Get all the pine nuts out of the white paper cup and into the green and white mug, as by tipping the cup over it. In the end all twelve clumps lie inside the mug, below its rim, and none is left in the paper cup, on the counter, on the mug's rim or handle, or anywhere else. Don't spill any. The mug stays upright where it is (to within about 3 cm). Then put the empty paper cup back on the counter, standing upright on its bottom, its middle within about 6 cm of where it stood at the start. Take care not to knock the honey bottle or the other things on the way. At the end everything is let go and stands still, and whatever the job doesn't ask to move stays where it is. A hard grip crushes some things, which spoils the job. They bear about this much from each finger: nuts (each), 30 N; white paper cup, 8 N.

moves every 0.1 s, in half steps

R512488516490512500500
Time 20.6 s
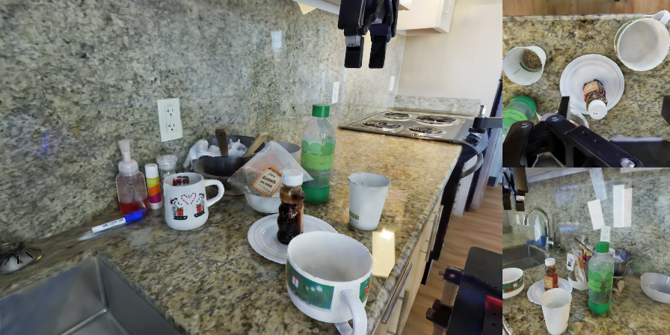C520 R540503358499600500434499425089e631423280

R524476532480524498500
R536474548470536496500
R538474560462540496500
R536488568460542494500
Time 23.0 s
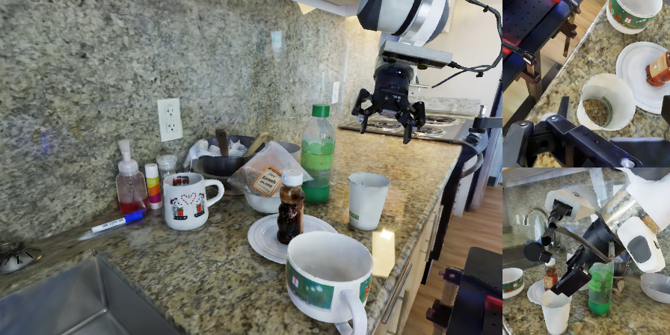C520 R570539396470572437405480523089e597428337

R512554542472526496500
R514560544468530496500
R514564544466534494500
R508548538472526496500
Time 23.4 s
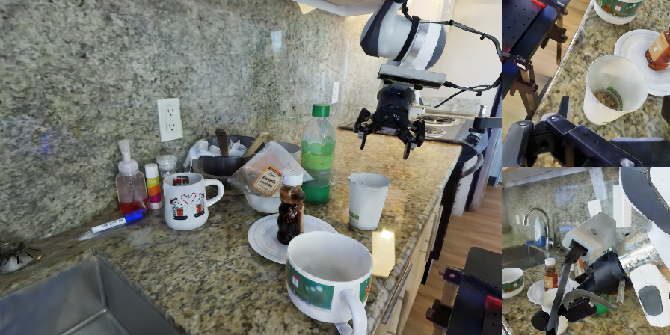C520 R572549400461564434409485539089e594436348

R510550538472526496500
R506546534472526496500
R502540532472526496500
R500538526476522496500
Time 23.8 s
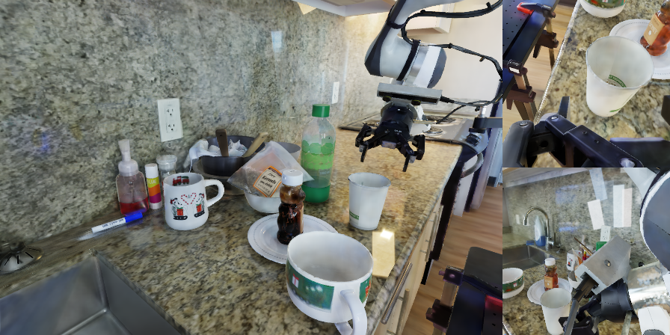C520 R574556403453557432415491552089e594443356

R498534520478518498500
R496528516482516498500
R494522514484514498500
R492516514486512498500
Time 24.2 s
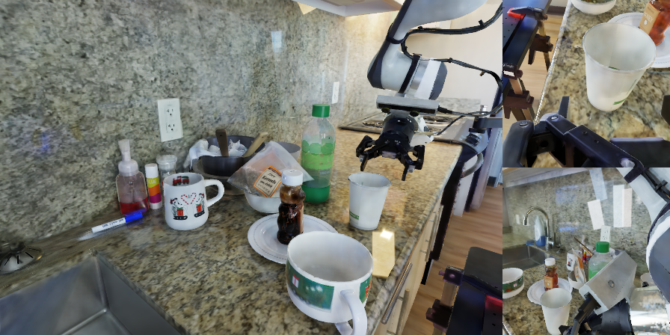C520 R574561403449553432418495557089e594448360

R492512514486510500500
R492512514488510500500
R494514514488510500500
R494510512488508500500
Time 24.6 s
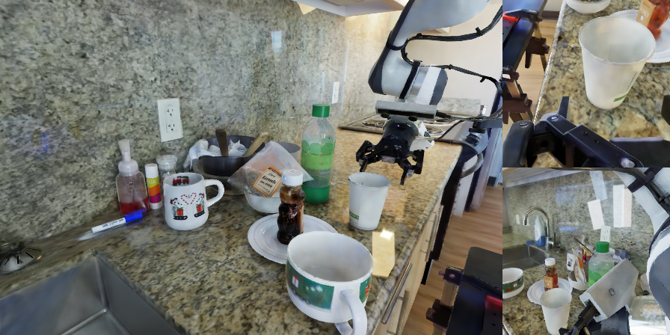C520 R574564403447551433421498561089e594450362

R494504512490506500500
R494498512492504500500
R492496514494502500500
R492494514494502502500
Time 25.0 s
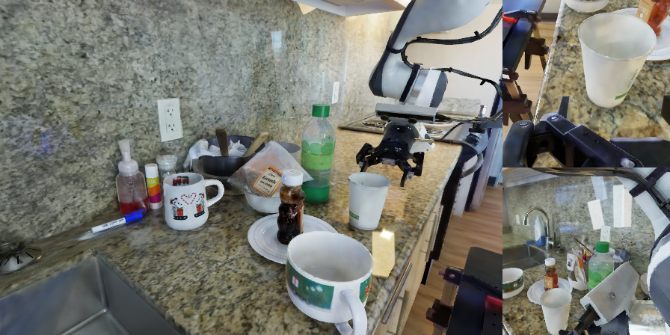C520 R574565404446551433422499562089e594451363

R492494512494502502500
R496496510494502502500
R500500508
R500502504
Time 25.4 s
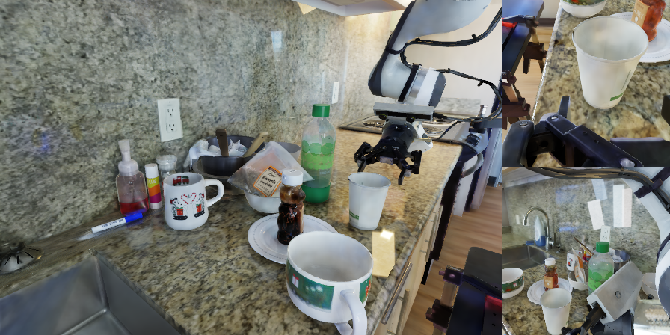C520 R573564405445548432422500563089e595453364

hold
hold
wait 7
R484514478
R468528458502502498500
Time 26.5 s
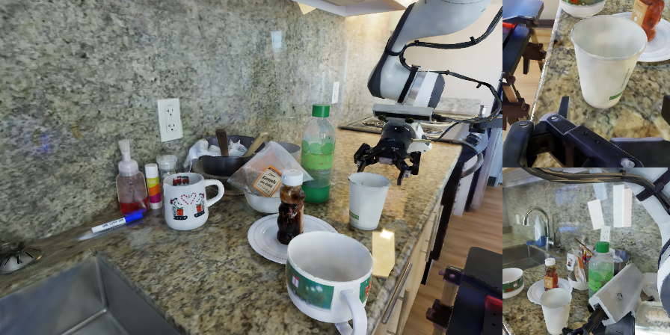C520 R572565405445547431422500563089e594454364

R464536452
R456546438
R452548432
R460538440506500498500
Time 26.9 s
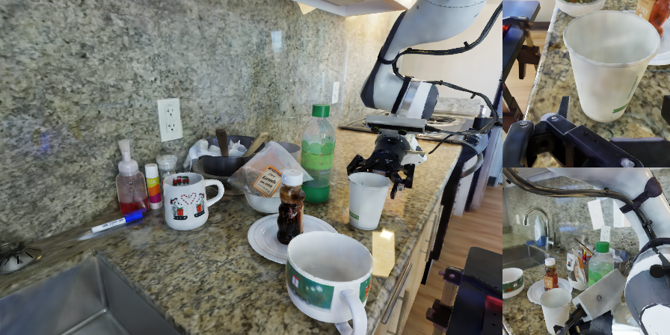C520 R566571398445547431423502563089e591453363

R464532444506500500500
R468528446508500500500
R474524454508500500500
R480522458508500500500
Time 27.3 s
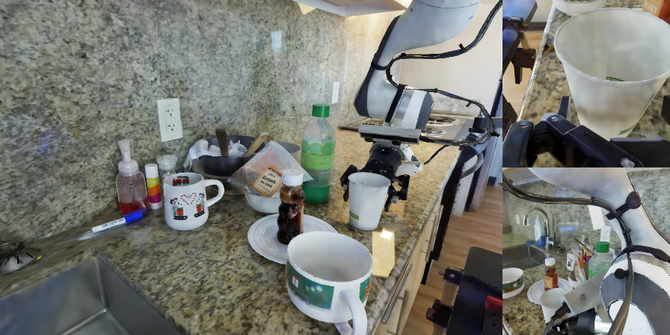C520 R560575392445547431423503563089e589452362

R488514470508500502488
R496508480508500502488
R500504486508500502490
R502504490508500502500
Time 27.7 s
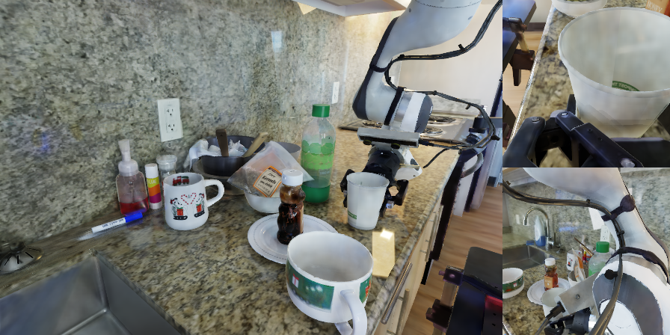C520 R559576390445547431423503563077e588452361

R502504490508500502500
R502504490508500500500
R502502490506498500500
R500500492
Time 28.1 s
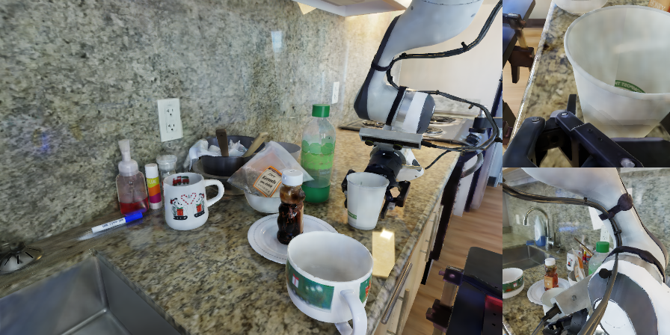C520 R559577389445548432423501564077e588451360

R500500496
hold
R502480500
R502458500
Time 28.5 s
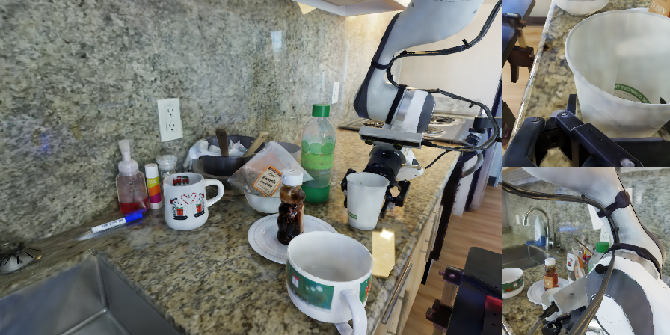C520 R559576388445549432423500563077e588450360

R504426500
R506400498
R508380496
R510370494496500496500
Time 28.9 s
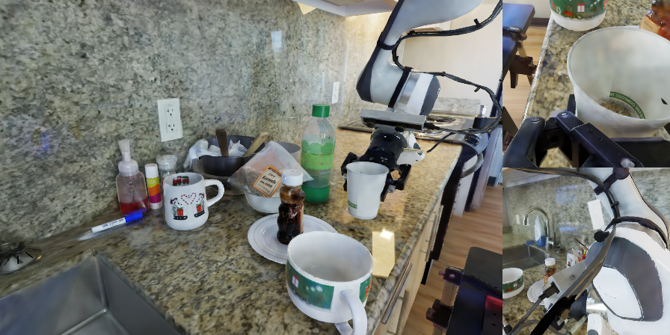C520 R558564390444550434423497563077e591443354

R510402492494500496500
R510438488494500496500
R512472488492500494500
R512492488492498494500
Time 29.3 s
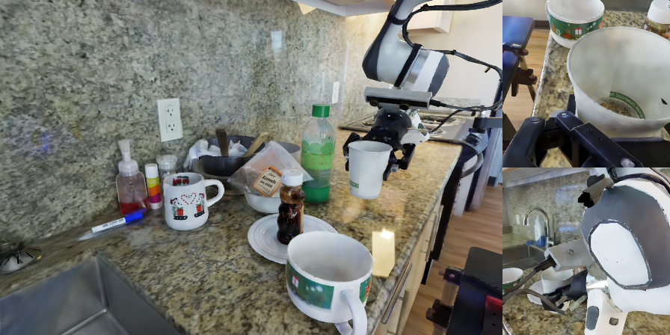C520 R558554389443550435423496564077e593437348

R512500490492498494500
R512498494492498494500
R510498498494498494500
R506498502494498496500
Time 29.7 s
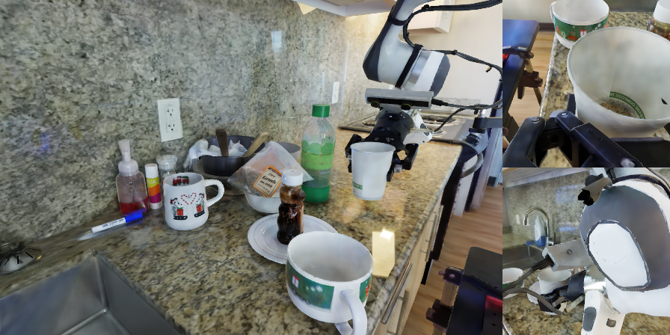C520 R559554388444550433423499564077e593437348

R504498504
R500500506
R500502508
R500504508
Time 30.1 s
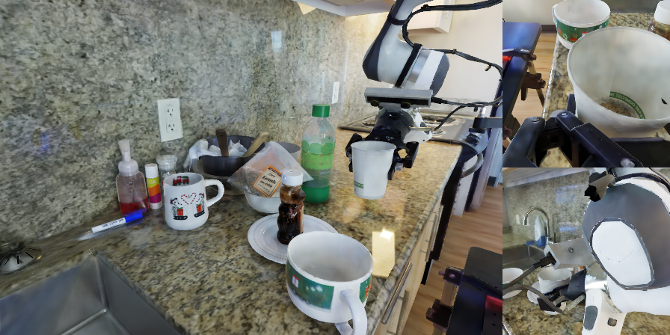C520 R559554388445549432423501563077e593437349

R500504506
R500504502
hold
hold
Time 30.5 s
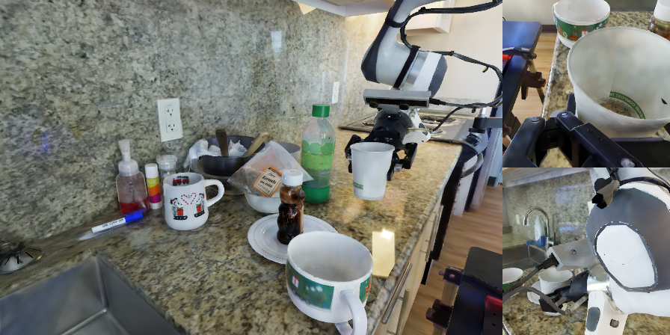C520 R559555388445549432422501563077e593438349

hold
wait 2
R490484474510500512500
R482470450518500524500
R474462424528500534500
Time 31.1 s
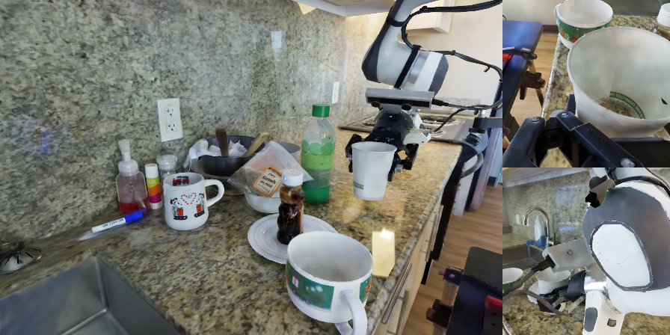C520 R559554387445548432421498562077e593437349

R468456406534502540500
R472464420530506534500
R466464416530506532500
R460468412532506534500
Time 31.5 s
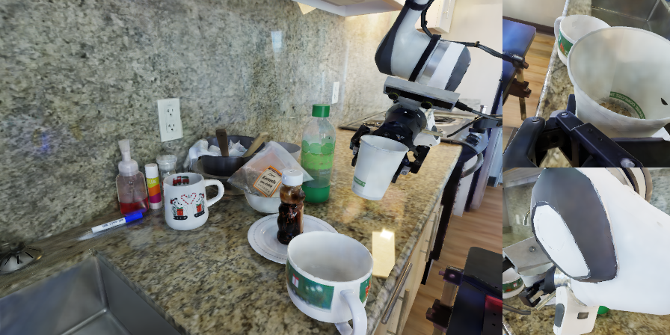C520 R556549377438546436422478559077e597430339

R460474418530506530500
R452476414530506530500
R444476414532506530500
R442478420530506528500
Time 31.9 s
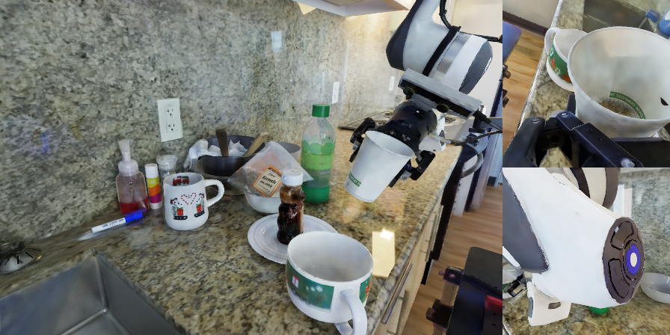C520 R549544366430542442428458555077e601424328

R434478422530506528500
R428480424532506530500
R432484432530506528500
R426488436530504528500
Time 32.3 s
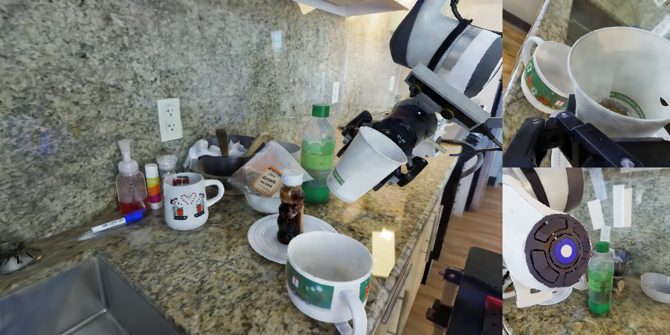C520 R539540357424538447436441550077e604421320

R422490442530504528500
R426494448528504526500
R422498454530504526500
R418502458532506528500
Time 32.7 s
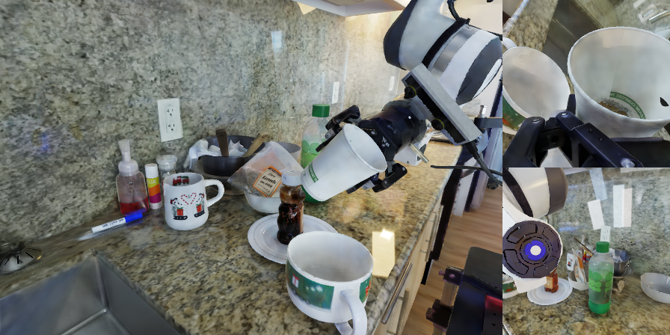C520 R528538352419532450445428543077e604420317

R430504466528506524500
R426508468530504526500
R424510472534504530500
R426516476538506534500
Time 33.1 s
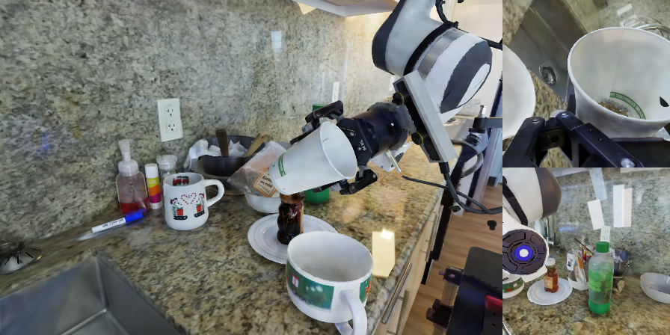C520 R514535348413523456461413531077e601420316

R432522476538504536500
R450526478536504538500
R464524482536504540500
R482524486536504542500
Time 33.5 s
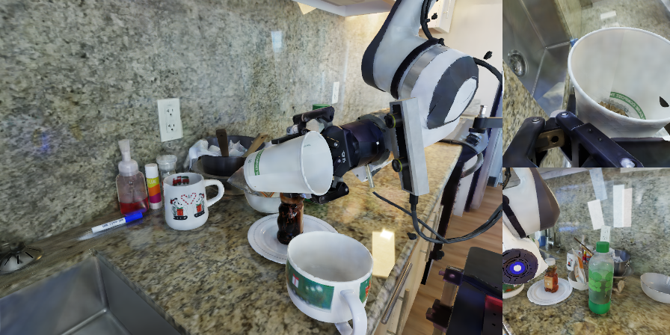C520 R506534345410514459477404517077e596421320

R494522490536504542500
R504522490536504542500
R512520494536506542500
R518518496536508542500
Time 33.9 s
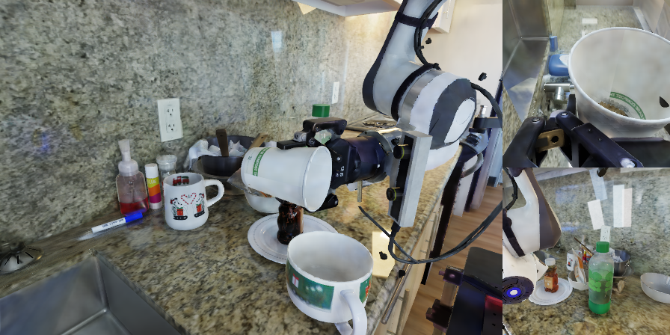C520 R506535342409499459502400498077e590425328

R522518496536508542500
R522518494536508540500
R522518492532506538500
R520516490528504530500
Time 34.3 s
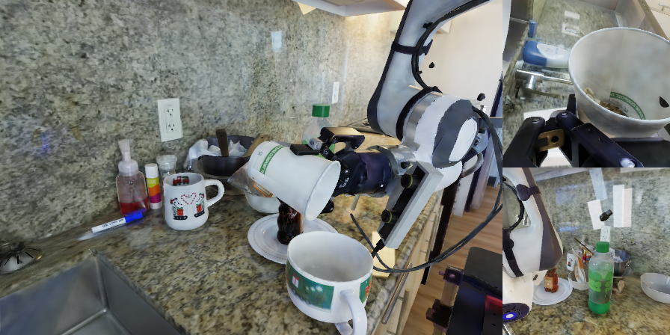C520 R508535341409487461522404481077e586430335

R520516488526502528500
R522514486526500528500
R522512484526500528500
R518512488518502520500
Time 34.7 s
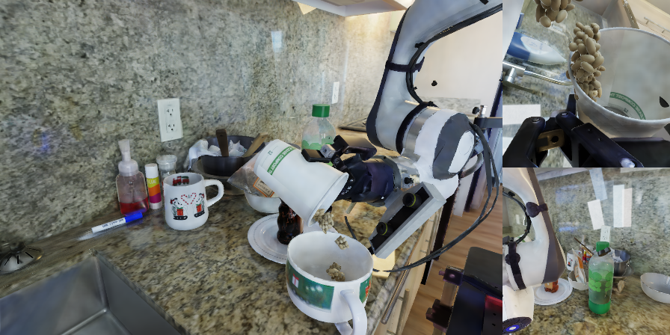C520 R510535340411480459534410472077e583434340

R512514492512502512500
R508512494506502506500
R508508494506500504500
R506506492
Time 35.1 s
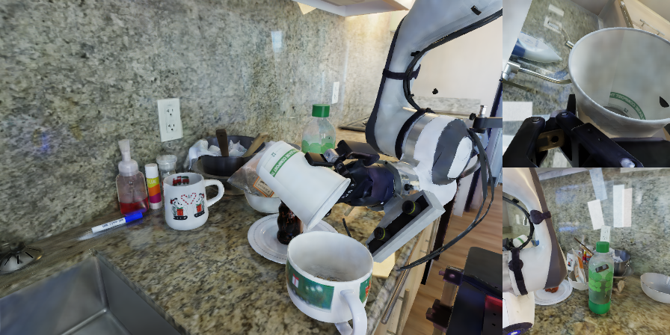C520 R511536340412477458538413468077e582436343

R506506492
R506506494
R504506494
R502504494
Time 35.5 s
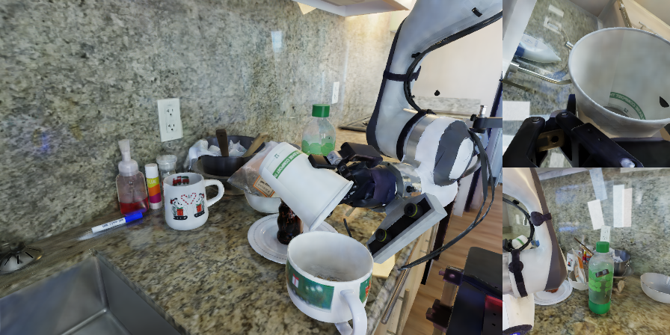C520 R512536339412477458539414467077e582437344

R500502496
R498502496
hold
hold
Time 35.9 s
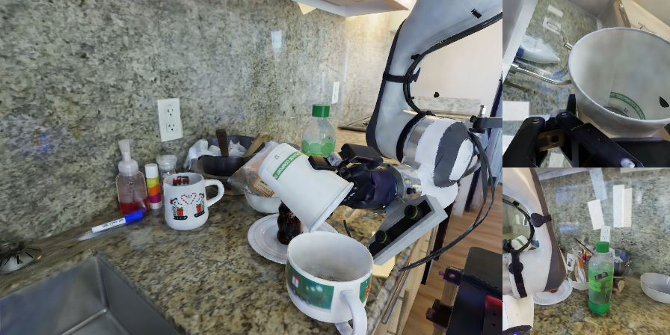C520 R512537339412476458539414467077e583437344

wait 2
R494502506490502484500
R486502512478502472500
R480500516470502460500
R474490518466502456500
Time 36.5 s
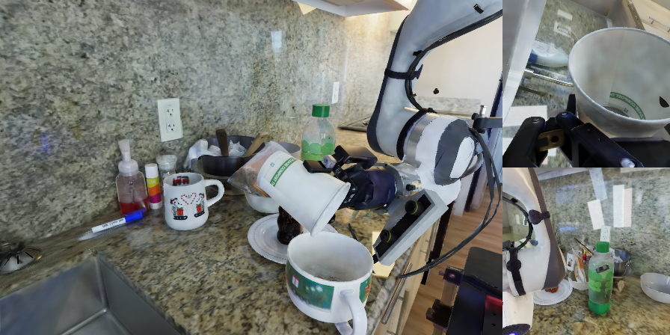C520 R511539341410483460528407475077e584435342

R472484516464502454500
R470482514462502452500
R472482510462504452500
R474484508462504452500
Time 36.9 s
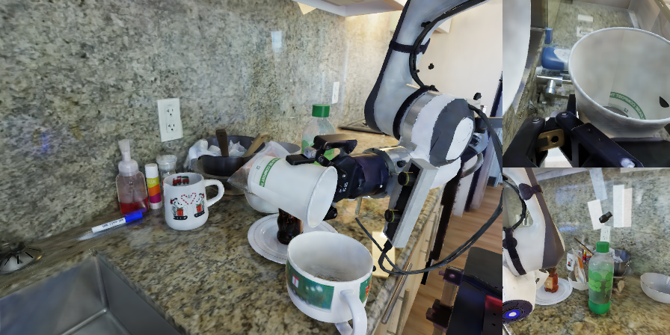C520 R508540343408497461507401492077e587429334

R478484508462504452500
R482486508460504452500
R490486508460506452500
R498486506460506452500
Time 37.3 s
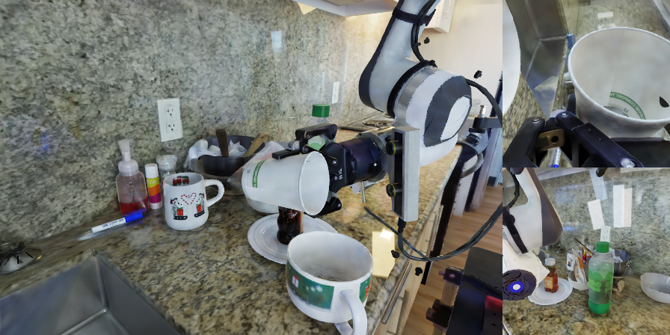C520 R505540345409511461484402509077e591424326

R514488502460504452500
R526488500460504452500
R542488500462504452500
R552488502462504452500
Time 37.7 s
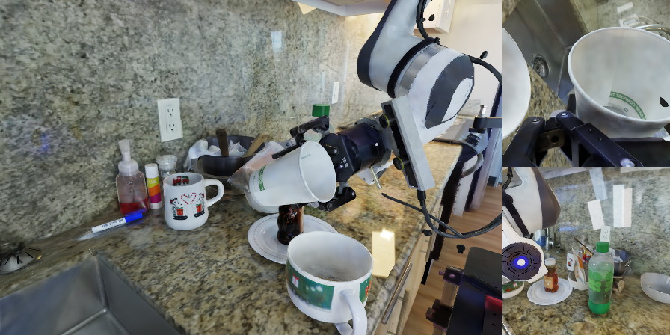C520 R509540346413525457462411526077e596421319

R568488506460504454500
R578488512460506454500
R590490520460508454500
R596490524460508452500
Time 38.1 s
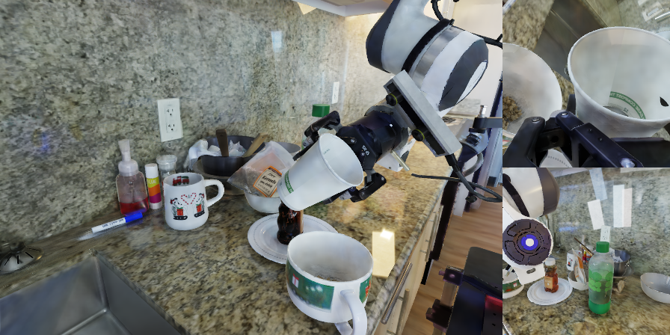C520 R518540347419534452446425538077e601420315

R568490518470508466500
R564488524472506468500
R566490528470506466500
R556490526472504472500
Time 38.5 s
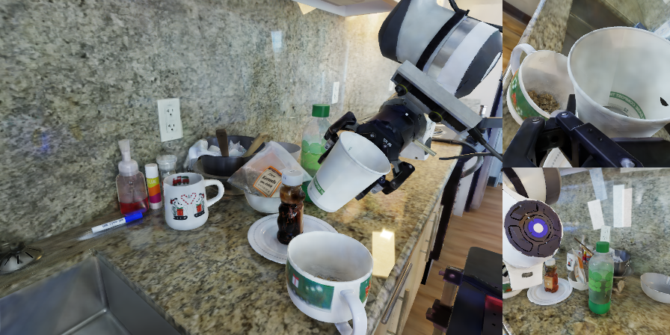C520 R532541351426543448433444549077e605419314

R560488538470504470500
R566490546468504468500
R556492542470504472500
R558498552468504470500
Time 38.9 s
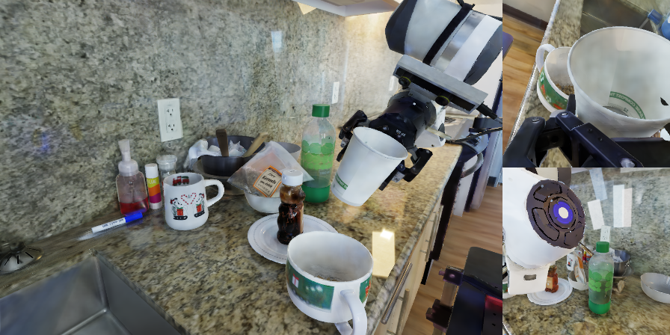C520 R541541356432548445427459555077e606419315

R560506558466504466500
R550508554468502470500
R548514564468502470500
R548518572466502468500
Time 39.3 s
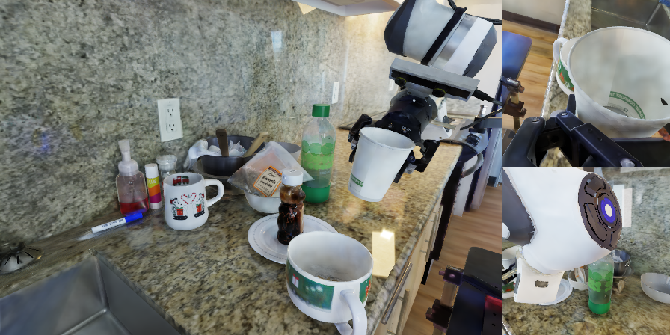C520 R550542363438550440423476559077e604421322

R544520572468502470500
R540530578472502474500
R536538582474502476500
R536544586476502478500
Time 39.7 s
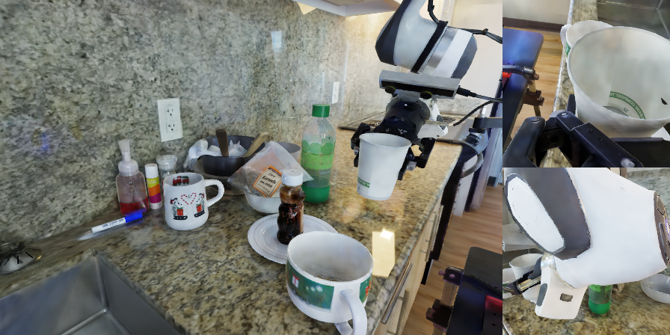C520 R556547372443551435422491562077e599426333

R526534570480500482500
R520546566484500488500
R514556562488500492500
R512566564490500494500
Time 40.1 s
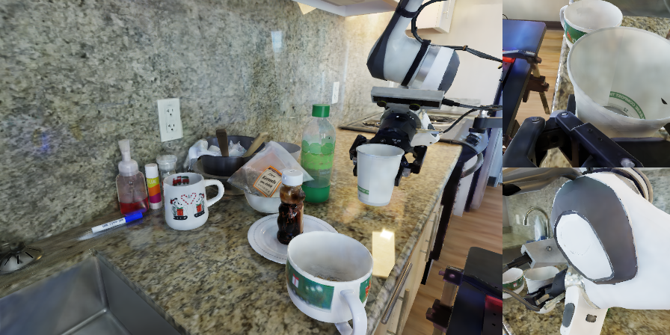C520 R559555381446551433422498562077e595433344

R508552552490500496500
R502554540492500498500
R496550530494500500500
R490546524494502502500
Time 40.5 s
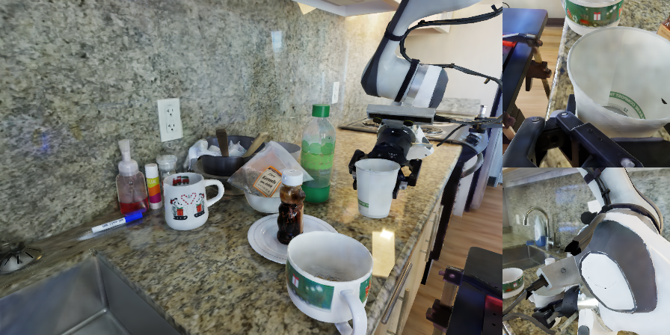C520 R562564384448551431421501561077e593440352

R488542522
R488530522
R488526520
R488520520
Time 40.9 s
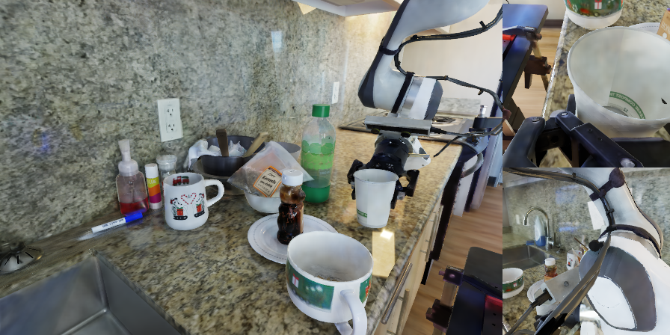C520 R562569385448549430420502561077e591444356

R488518520
R488518520
R488520520
R488520520
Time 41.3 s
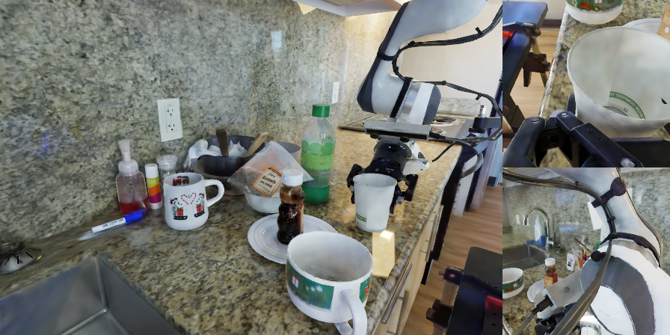C520 R562572385448549430420502560077e591446357

R488518518
R488512518
R488506518
R488502520
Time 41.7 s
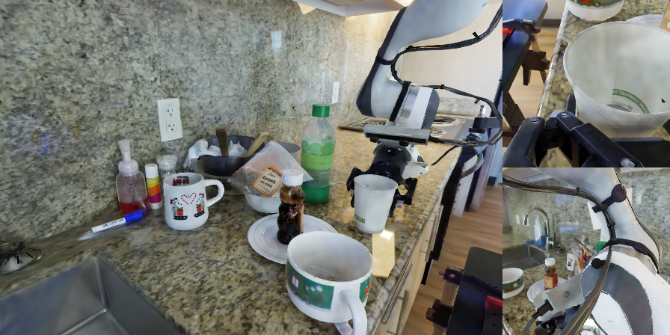C520 R562574385448548430420502561077e590447358

R488500520
R490500516
R494500510
R496500504
